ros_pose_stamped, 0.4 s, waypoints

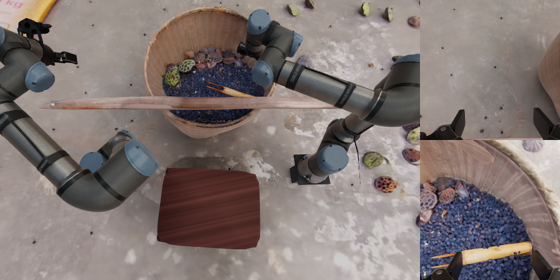R 463 -199 491, 27 -13 -95, -52 -86 -3, 88. L 374 579 619, 47 0 -88, 1 -100 1, 88. Camera -227 19 1324, 34 -1 -94, -3 -100 0
right_pose: {position: {x: 0.4626, y: -0.1987, z: 0.4908}, orientation: {x: 0.952, y: -0.267, z: 0.149, w: 0.026}}
right_gripper: {position: 0.0876}
left_pose: {position: {x: 0.3737, y: 0.5791, z: 0.6195}, orientation: {x: 0.970, y: 0.005, z: 0.243, w: 0.004}}
left_gripper: {position: 0.0876}

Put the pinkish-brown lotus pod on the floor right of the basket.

right_pose: {position: {x: 0.4846, y: -0.0047, z: 0.4238}, orientation: {x: 0.912, y: -0.397, z: 0.094, w: 0.040}}
